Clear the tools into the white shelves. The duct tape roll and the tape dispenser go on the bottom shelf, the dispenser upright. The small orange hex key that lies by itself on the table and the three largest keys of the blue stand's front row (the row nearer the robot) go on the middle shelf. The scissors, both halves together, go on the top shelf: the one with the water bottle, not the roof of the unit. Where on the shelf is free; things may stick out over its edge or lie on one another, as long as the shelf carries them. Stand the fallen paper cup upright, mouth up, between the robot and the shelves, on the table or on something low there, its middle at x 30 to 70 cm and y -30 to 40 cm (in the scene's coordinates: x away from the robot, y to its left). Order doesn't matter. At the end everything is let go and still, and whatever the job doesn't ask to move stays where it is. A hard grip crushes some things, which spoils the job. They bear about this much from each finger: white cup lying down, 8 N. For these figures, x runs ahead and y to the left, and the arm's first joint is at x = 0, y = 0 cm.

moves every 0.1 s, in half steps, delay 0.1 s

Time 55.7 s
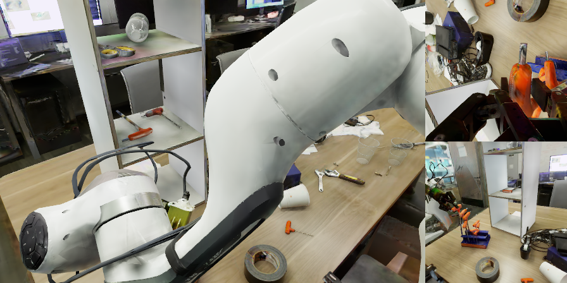C532 R482633364543566562471575440029e555522313

hold
R496498502
R496498502
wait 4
R498488496499506508490
R495476492497510514490
R493458483495516522490
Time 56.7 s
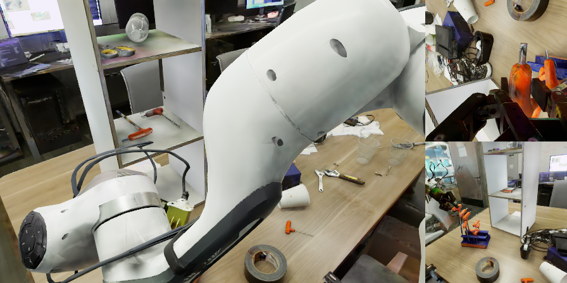C532 R481632364542566562469574441029e555522313

R494442478492522528490
R494422470490526535490
R494410466489530541490
R496404464489532545490
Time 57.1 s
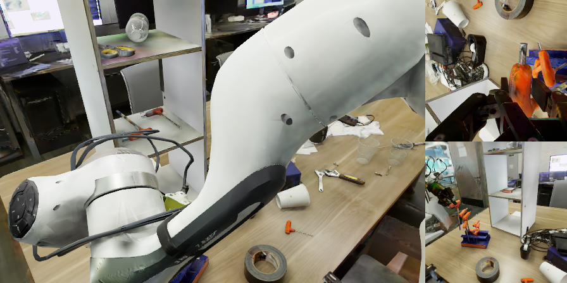C532 R479626362540573555455568442029e558520312

R496404464489534545490
R498412478489534545490
R497422490489536545490
R499438518491536545490
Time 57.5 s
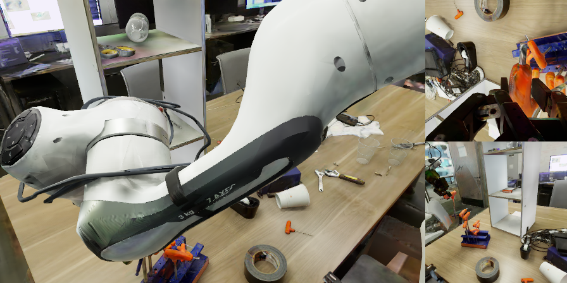C532 R477612358532583545434554448029e568516311

R499450540493538546490
R504468564495538544490
R507482579497536540490
R511492567498530532490
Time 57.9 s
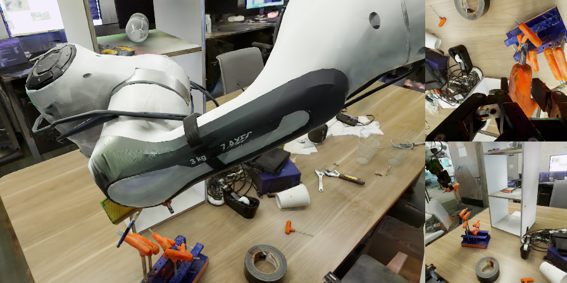C532 R475604365522590538416537461029e575514312

R511498569500528530490
R509500569500528532490
R508498565500526530490
R509498571498528530490
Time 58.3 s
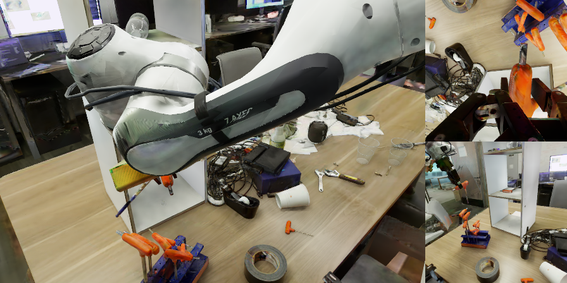C532 R475603379514592536406524475029e577514314

R511496575498528532490
R507496571500526530490
R507496575500528532490
R505496577500530532490
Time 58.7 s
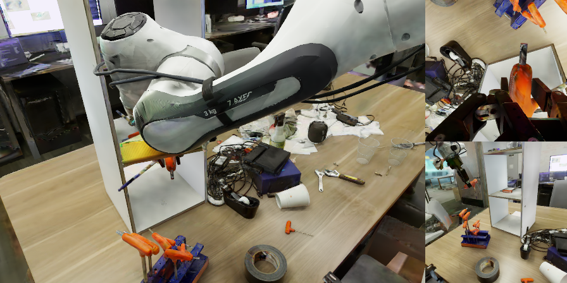C532 R476602391508593535402513487029e577514316

R503498570500528530490
R501500576500528530490
R499502580500528530490
R495504576500526528490
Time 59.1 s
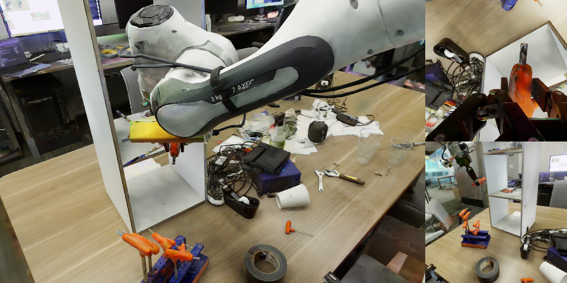C532 R477601403500594535400500501029e578514318

R494502582500528530490
R490498588500530530490
R488496583500528530490
R486498589500528530490
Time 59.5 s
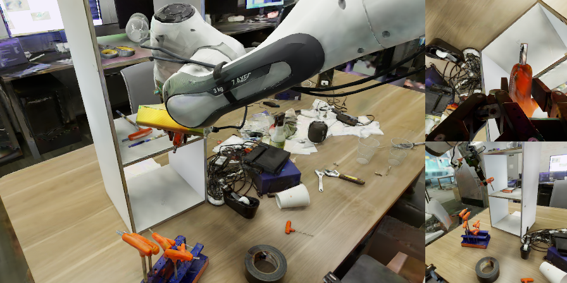C532 R478601415493593536402487514029e577515321

R482500593500530532490
R482500583500526528490
R472508586502528530490
R462514588502530532490
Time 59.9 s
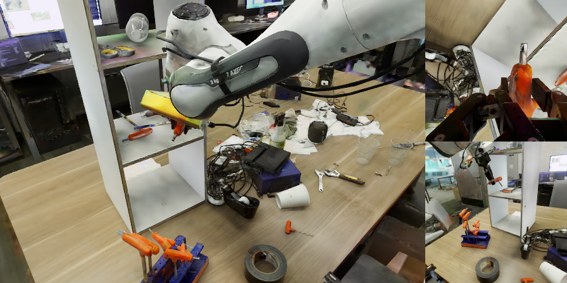C532 R478601427486592537407474527029e573516325

R461516574502526528490
R453524573500528528490
R443530572500528530490
R441528568500526528490
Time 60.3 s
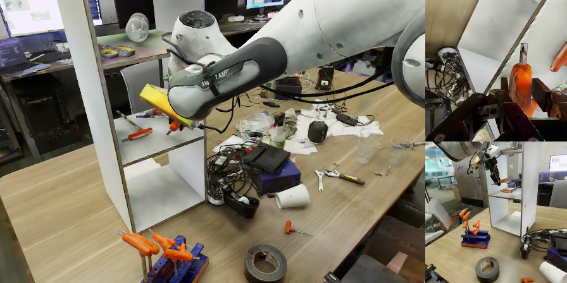C532 R473604438479589539416463539029e568519329

R435534568500526530490
R431540565502526530490
R427540565502526530490
R424546563502526530490
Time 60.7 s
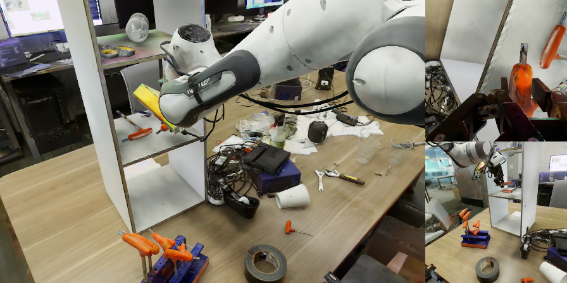C532 R466610446472587542427453549029e560525335

R421546565500526530490
R430540559500524528490
R436538554500522526490
R445532548502518524490
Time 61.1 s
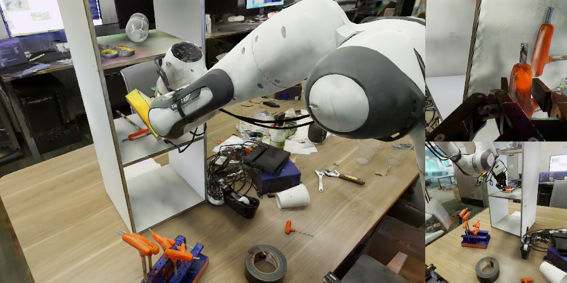C532 R456619454467583545440444558029e551533341

R451528541503516520490
R464516530503510516490
R470512524501508514490
R475510518501508512490
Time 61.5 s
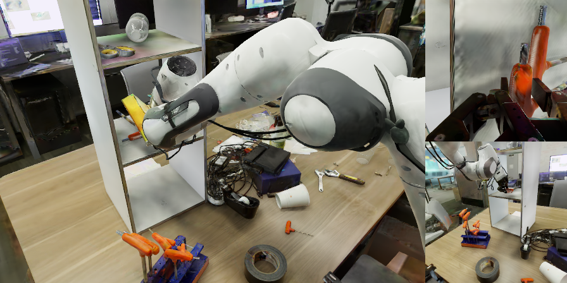C532 R451624458464581547447441561029e546539344

R479508517501506512490
R481504513501506510490
R485506511501504508490
R487508509504504506490
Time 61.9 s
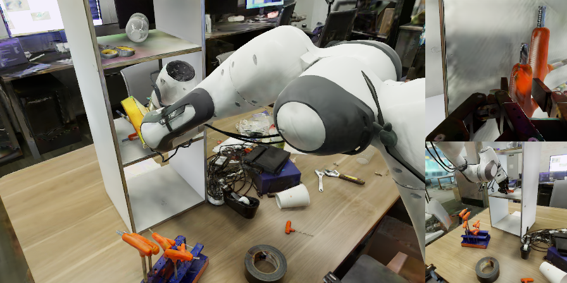C532 R449626459463580547450440562029e545541346

R489504507504502506490
R492502505502502506490
R494502504
R492498505502502504516
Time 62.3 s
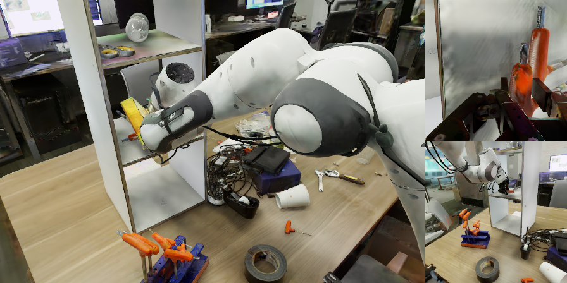C532 R449627460463579548451439562029e544542346

R489494509502502504516
R489494509502502504516
R491498507502502504510
R494500506
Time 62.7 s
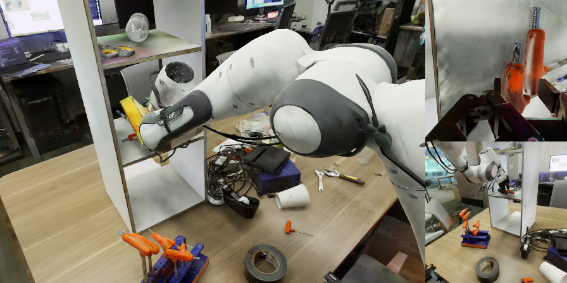C532 R448626461462579548451439562045e544542346

R496502504
R496502504
R496502502
R498502502
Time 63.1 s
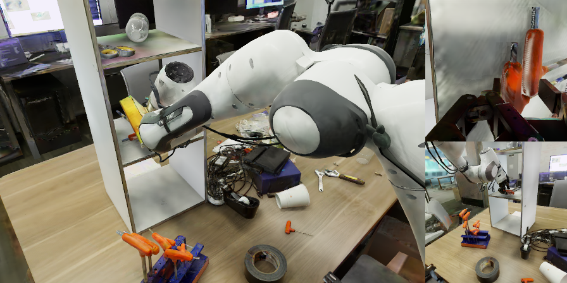C532 R448626461462579548451438562045e544542347

hold
hold
hold
hold
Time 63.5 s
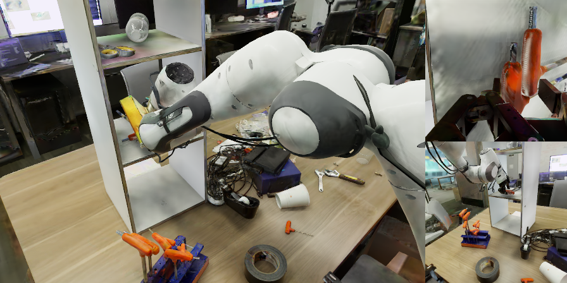C532 R447626461461578549453438562045e544543347

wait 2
R504488494
R507476488
R513462483500498498500
R518446475500496496500
R525438464501490490500
R531436454501486482500
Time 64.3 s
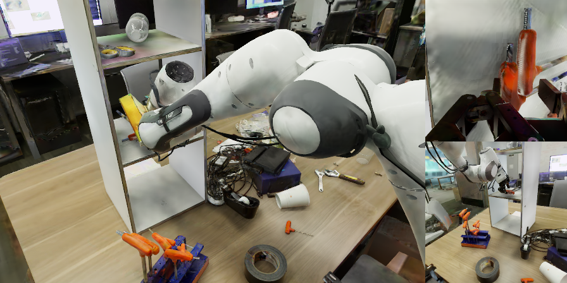C532 R447623461461577550453437561045e544542346

R540452445502476472500
R544466439502470464500
R546482437503464456500
R548494439505462452500
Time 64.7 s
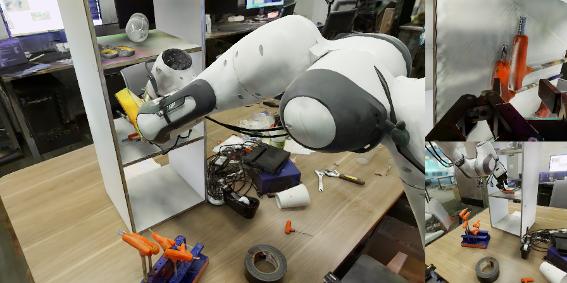C532 R448617456464580547440441554045e547537343

R546498439505460452500
R546500441507458452500
R546498443507458450500
R548496443507458450500
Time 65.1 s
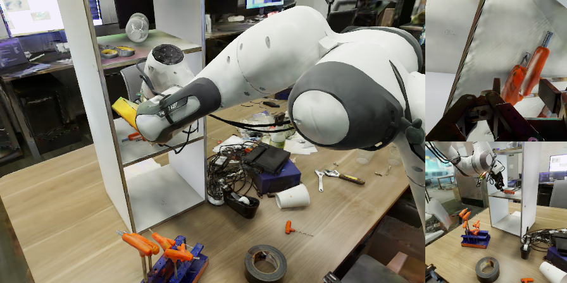C532 R450619450471585545423452542045e548535340

R548494443507458450500
R548494445507458450500
R548494445507456450500
R550496445507456450500
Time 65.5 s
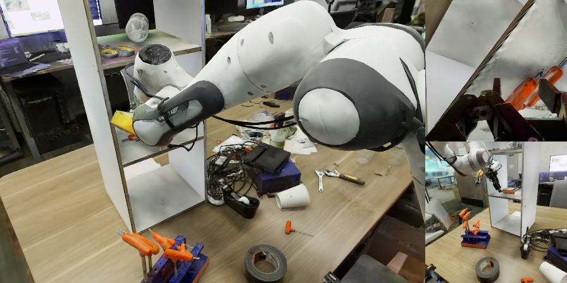C532 R452620444481588543408468524045e548533338

R550498439507458450500
R551500433507458450500
R553506423507458450500
R554508417507458450500
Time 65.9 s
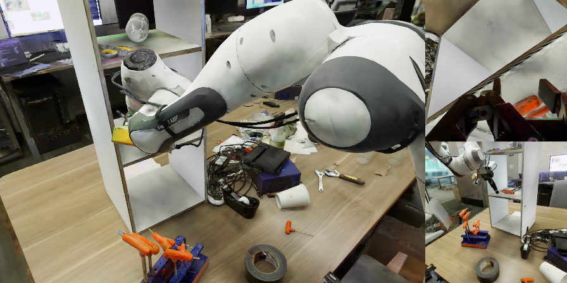C532 R454623436491589544401488505045e548532335

R558512410507458450500
R559514406507458452500
R555504430504468464500
R555504430504470464500
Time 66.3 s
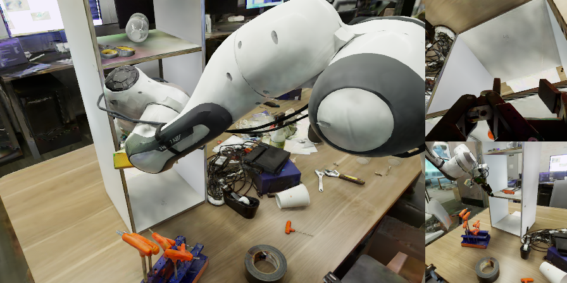C532 R456628424501589546401508486045e548530330

R559504428507468460500
R554498444506472466500
R551502431506470464500
R551504425507466462500
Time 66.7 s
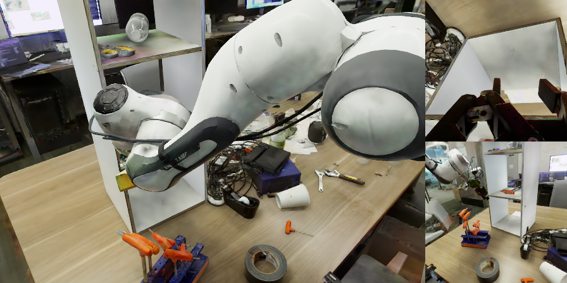C532 R459632414508587549407523473045e549528326

R548496441506472468500
R549500433506470464500
R549502427507468460500
R546496443504472468500
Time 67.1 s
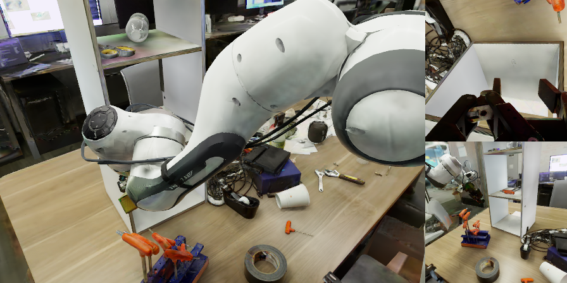C532 R462636404514584552415537462045e549527323

R545498435506470466500
R547500431507466462500
R546492447506472468500
R546496437506470466500
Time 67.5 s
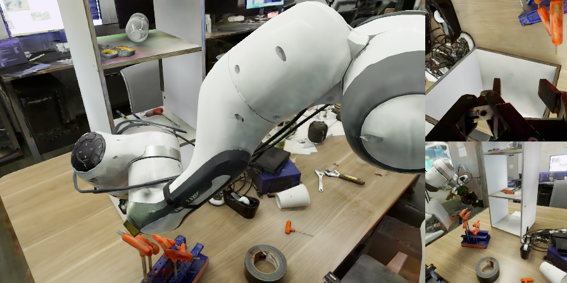C532 R464640396518581555425548454045e549527320

R549498433508468464500
R546494445508472468500
R546498437508470468500
R549498433508468466500
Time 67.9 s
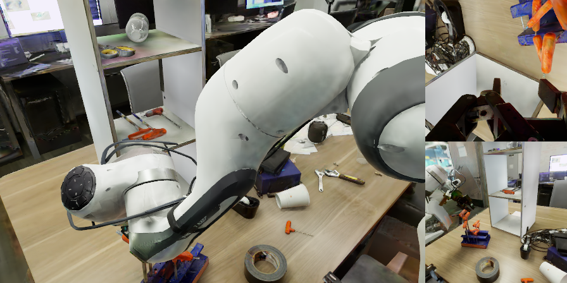C532 R467645385522577560440559446045e548526317

R548494443508470470500
R550498437508468468500
R551498435508466468500
R548496441508468470500
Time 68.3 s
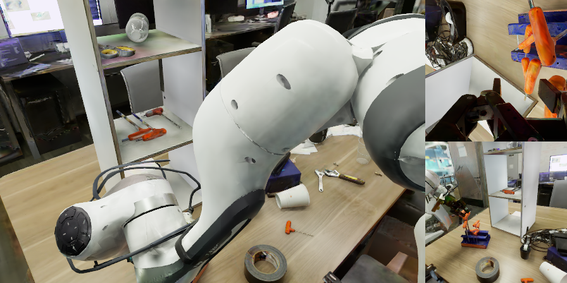C532 R471649375524573564453566441044e548526314

R546496443508470472500
R541492455508474474500
R537486464507476478500
R532482476507480480500
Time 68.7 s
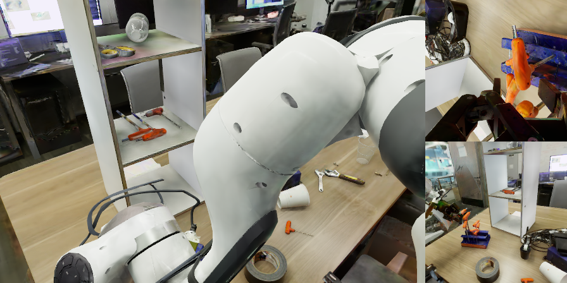C532 R475653365524570567468571437044e548526311

R525476490507484484500
R522474494507486486500
R520474495507486488500
R520476495507486488500
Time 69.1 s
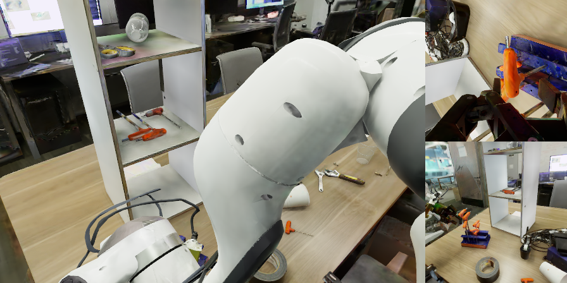C532 R477655362524568569475573436044e548526309

R520476493509486489500
R521476491509486489500
R519478491507486488500
R516476497507488490500
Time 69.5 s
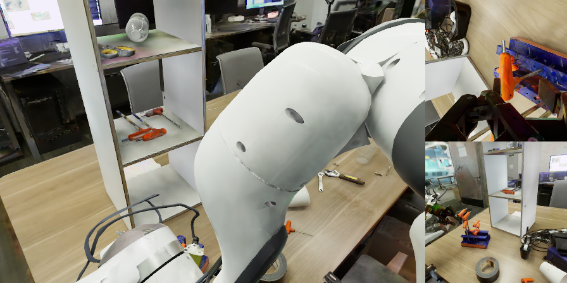C532 R478656359524567570479574436044e548526309

R514474503507490492500
R511472509507492492500
R511470511507492492500
R511470511506492494500
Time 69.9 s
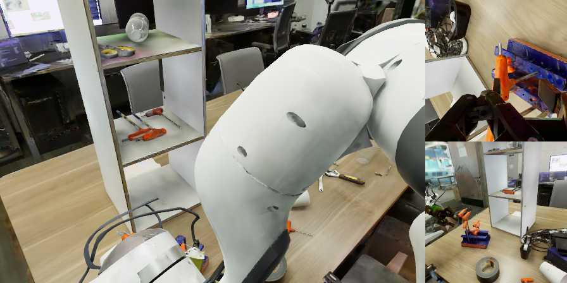C532 R479656358524567571481574436044e548526308

R509470511506492494500
R510474507504494496500
R508478503502496498500
R506486500
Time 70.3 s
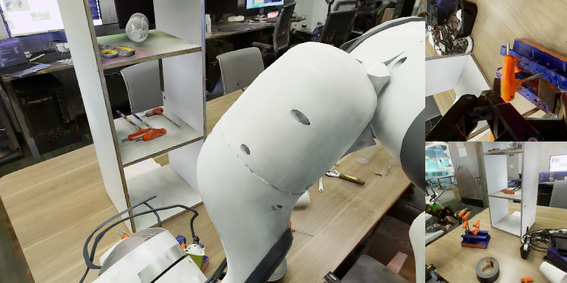C532 R479654359523564573485576437044e549525308

R504492500
hold
hold
R498506500
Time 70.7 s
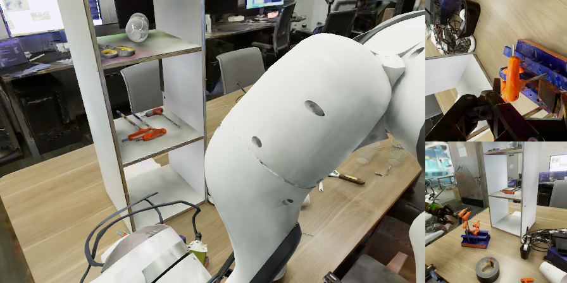C532 R480652359523564573485577437044e550524308

R498506502
R498504502
R496504502
R496504502
R496504502
R496504502
R496504502
R496504500
R496504500
R496504500
R496504500
R496504500
R496504500
R496504500
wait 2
